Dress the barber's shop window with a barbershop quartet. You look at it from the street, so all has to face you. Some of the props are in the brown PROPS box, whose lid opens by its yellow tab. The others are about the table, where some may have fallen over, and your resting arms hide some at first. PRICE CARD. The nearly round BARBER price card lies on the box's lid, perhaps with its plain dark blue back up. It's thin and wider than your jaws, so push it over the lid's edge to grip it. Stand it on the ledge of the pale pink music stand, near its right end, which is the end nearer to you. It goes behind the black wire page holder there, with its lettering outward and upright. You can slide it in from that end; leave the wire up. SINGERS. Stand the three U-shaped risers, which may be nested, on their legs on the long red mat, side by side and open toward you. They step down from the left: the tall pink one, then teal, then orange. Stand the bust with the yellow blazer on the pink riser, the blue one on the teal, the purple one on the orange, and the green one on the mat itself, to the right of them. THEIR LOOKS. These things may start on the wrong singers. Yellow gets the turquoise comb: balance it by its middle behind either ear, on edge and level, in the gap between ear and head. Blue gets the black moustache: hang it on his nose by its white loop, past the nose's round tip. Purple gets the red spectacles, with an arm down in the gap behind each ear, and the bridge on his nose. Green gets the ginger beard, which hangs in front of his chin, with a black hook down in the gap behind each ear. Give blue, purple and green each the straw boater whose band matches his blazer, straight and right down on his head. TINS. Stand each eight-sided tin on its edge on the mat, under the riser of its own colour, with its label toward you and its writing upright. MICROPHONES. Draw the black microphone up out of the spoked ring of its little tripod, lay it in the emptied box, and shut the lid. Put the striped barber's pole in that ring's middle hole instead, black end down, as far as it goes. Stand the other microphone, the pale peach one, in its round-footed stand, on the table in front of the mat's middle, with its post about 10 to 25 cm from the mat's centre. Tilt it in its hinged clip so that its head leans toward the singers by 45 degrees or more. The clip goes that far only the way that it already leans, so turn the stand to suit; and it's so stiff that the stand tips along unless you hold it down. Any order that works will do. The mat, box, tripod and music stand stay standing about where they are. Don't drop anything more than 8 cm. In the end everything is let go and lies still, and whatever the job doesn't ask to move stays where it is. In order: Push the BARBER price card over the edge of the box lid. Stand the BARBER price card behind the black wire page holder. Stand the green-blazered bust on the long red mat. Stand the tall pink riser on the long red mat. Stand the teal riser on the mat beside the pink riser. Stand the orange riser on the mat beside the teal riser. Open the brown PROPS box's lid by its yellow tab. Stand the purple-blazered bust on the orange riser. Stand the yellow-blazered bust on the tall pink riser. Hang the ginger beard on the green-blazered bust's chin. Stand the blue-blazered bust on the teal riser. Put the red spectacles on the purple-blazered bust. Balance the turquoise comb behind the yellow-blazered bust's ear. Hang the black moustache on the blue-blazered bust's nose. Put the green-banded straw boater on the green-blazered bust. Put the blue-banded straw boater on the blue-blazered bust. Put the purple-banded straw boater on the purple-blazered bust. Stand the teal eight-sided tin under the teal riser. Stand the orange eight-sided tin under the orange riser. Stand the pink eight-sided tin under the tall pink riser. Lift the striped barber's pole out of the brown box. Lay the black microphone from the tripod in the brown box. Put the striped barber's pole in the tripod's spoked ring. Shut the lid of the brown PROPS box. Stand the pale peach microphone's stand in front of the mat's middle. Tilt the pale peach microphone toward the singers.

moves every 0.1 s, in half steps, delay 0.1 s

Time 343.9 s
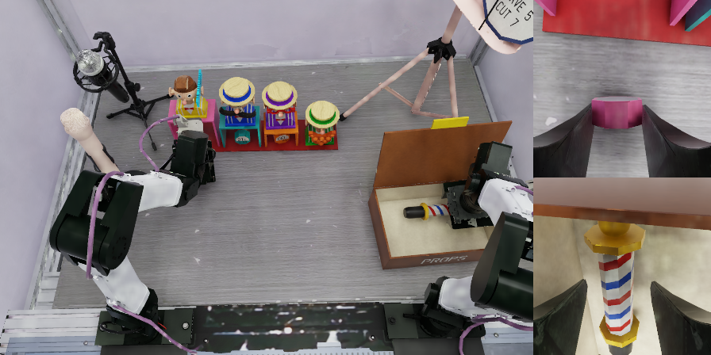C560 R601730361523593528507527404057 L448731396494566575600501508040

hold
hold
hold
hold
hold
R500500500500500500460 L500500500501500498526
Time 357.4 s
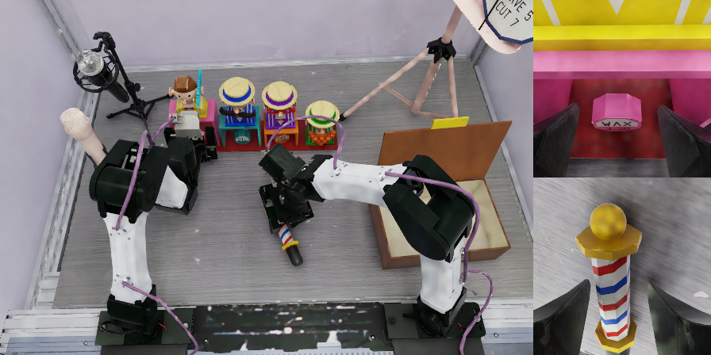C560 R500733356467594512589526537051 L445729419500521598600502500069

R488426511515500517500 L513452434504506498500
R487398508522494524500 L502424429511504495500
R489382505528488531500 L487418415513500492500
R493370500534480535500 L470412393510486485500
R494366494539474538500 L466398400513476477500
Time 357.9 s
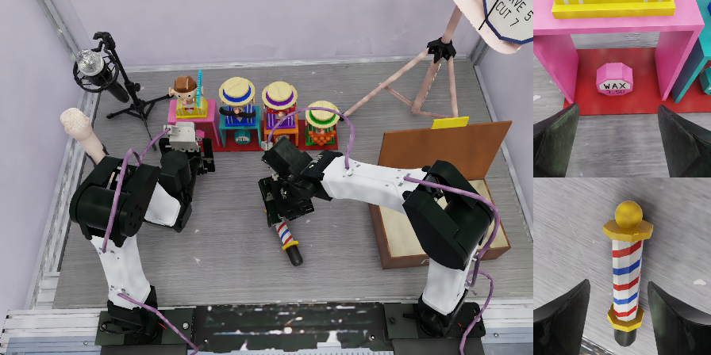C560 R499720356458589520585531542051 L444717404502517599600500498069

R492368494540468541500 L465384426512466472500
R490374493541466539500 L458390441505460472500
R490378493541464539500 L451400455494458477500
R491378492543464541500 L449410465486458481500
R494376491544464542500 L448408484483458486500
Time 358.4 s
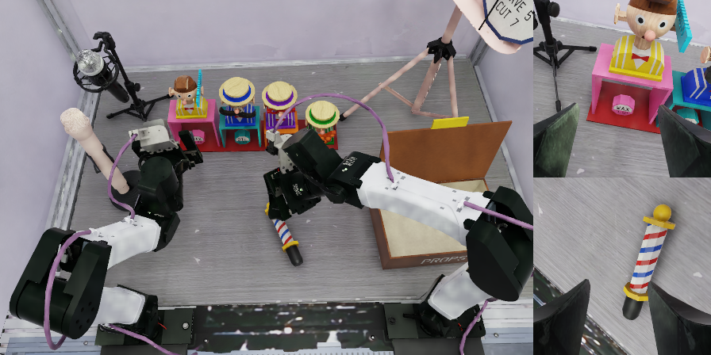C560 R499702354439575526569535563052 L439687395484502599597483516069

R494372491543464543500 L448412494479460491500
R494370494545466544500 L446420505476460496500
R494370491545464544500 L446424512477462499500
R494372487546464543500 L440424518480460501500
R496372485544464542500 L438426524482460502500
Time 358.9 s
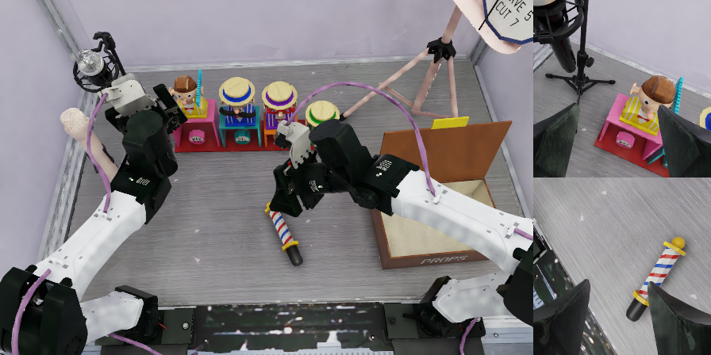C560 R499686352422558526551533579052 L433662398465504594591478535069

R497370483546464543500 L422430530482456505500
R498368484546464543500 L412426530487454506500
R499362483548462544500 L398432530493450503500
R499358480549462545500 L387440528499448504500
R500354478549462545500 L388470524503454502500
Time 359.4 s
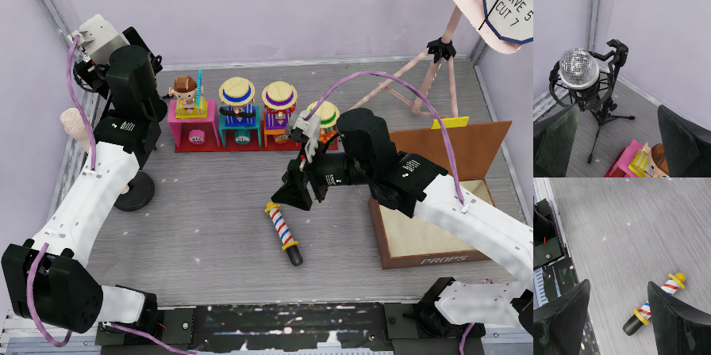C560 R499669350409537518529525593052 L417641408440504580577478559069

R498350477549464545500 L394496518506462502500
R502360479545470540500 L418508510506472502500
R503366478545472537500 L442510511506484502500
R506378477542476535500 L462512510504492501500
R507384478540478534500 L471516512
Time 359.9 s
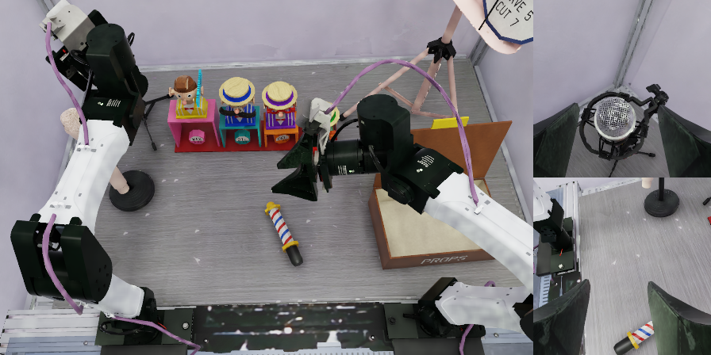C560 R498656348402520508511514599052 L403641412426501568566476572069

R509392479537480532500 L476522510
R509406482533486527500 L484524509
R511410483529488524500 L493524507
R511416483529490522500 L497522505
R513416485529490522500 L497524505494504501500
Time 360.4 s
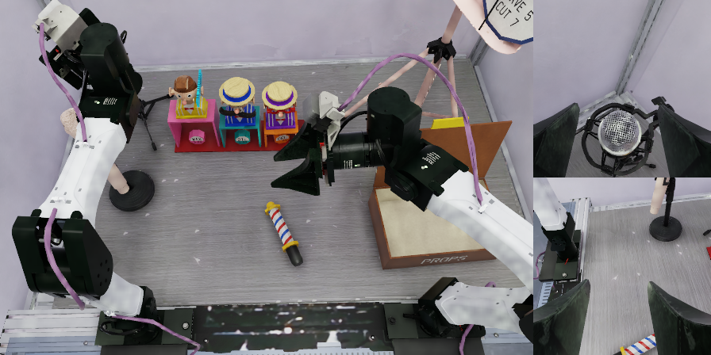C560 R498649347401512502503507600052 L400640412425499566564474572069

R513416485529490522500 L497526505494504501500
R513420485529490522500 L497526505494502501500
R514422486527490521500 L496524502494502501500
R513428487525492519500 L499516502
R513434487522494517500 L500506500
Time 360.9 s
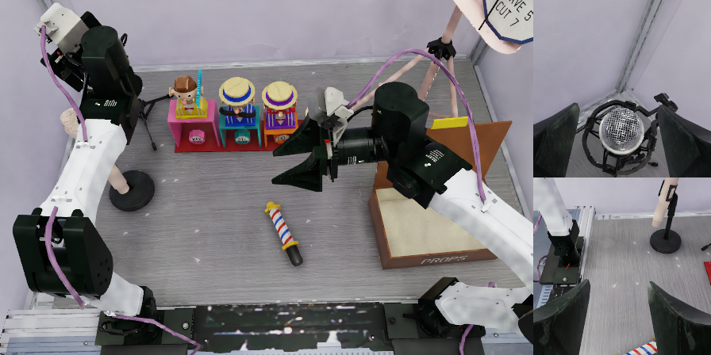C560 R498645346400507498498502600052 L399643413426501567565476572069

R511442488520496516500
R511446488519498515500
R511448491517498514500
R512450489517498514500
R511454491515498510500
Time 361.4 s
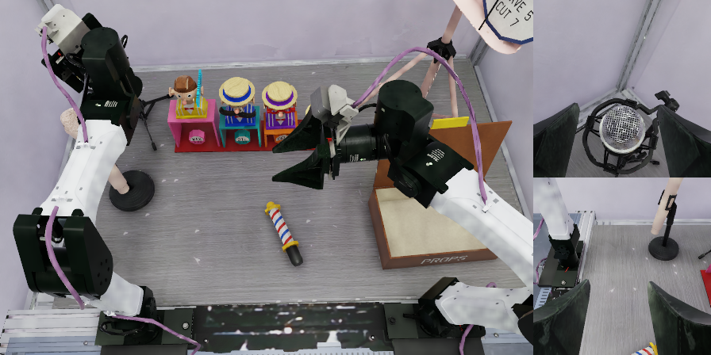C560 R498642346400504497497498600052 L399644413426501567565476572069

R508462491512500508500
R503476495507500504500
hold
R498512503
R497514505
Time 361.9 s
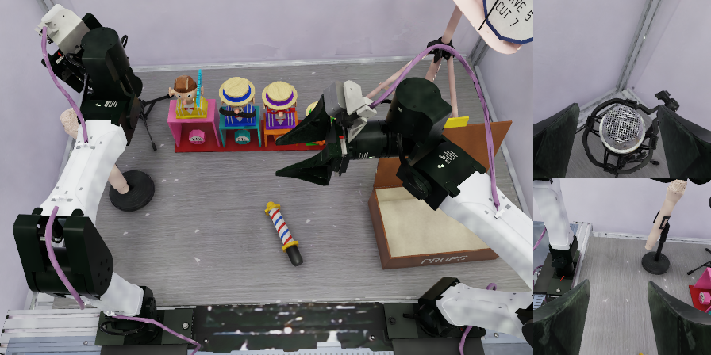C560 R500635344400499496496491600052 L399644413426501567565476572069

R497514505
R498514503
R498514503
R498514503
R498514503
R499512504
R501510503
R500508500
R500508500
